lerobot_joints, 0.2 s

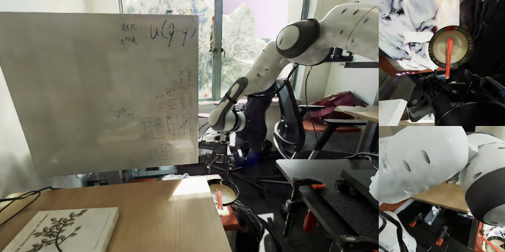R joints -63 67 13 -89 5 140 -146, 396 -422 -90, 5 34 -94, -100 9 -2, 88. Camera 528 379 455, 2 -94 -33, -100 -2 -1
{"j1.pos": -62.9, "j2.pos": 66.8, "j3.pos": 12.7, "j4.pos": -88.8, "j5.pos": 4.7, "j6.pos": 140.1, "j7.pos": -146.3, "grip.pos": 100}

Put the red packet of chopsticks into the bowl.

{"j1.pos": -62.3, "j2.pos": 63.2, "j3.pos": 12.0, "j4.pos": -93.8, "j5.pos": 4.6, "j6.pos": 141.0, "j7.pos": -144.6, "grip.pos": 100}
